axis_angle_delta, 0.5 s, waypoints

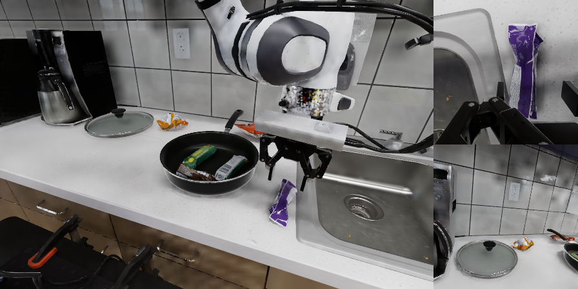R 420 -355 67, -2 2 -100, 16 99 1, 67. Camera 9 -335 362, 83 30 -47, 34 -94 1

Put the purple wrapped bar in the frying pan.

position: 0.1 -0.4 -4.9; rotation: -0.71 -0.70 -0.06 1.3; gripper: 6.6
